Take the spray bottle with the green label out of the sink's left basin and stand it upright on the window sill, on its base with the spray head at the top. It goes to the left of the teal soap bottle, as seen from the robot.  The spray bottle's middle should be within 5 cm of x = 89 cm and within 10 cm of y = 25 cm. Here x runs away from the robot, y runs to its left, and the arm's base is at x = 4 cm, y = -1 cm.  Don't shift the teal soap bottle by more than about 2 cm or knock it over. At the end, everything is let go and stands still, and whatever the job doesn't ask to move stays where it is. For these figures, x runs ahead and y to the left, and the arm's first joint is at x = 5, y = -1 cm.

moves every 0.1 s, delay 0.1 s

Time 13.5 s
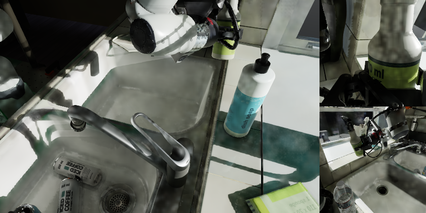C546 R559578407572526564569479431067e405516391

R547507500515508497490
R546508499515508497490
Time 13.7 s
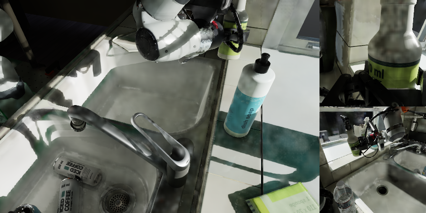C546 R564578408576520562565484426067e408519390

R545507498515508496490
R539507499512506497490
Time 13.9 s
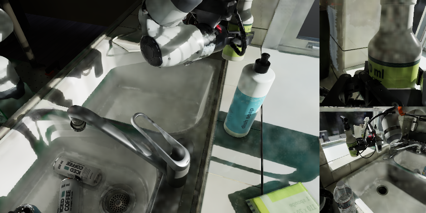C546 R568579408578515561562488423067e412522389

R535508498510505497490
R532507498509505498490
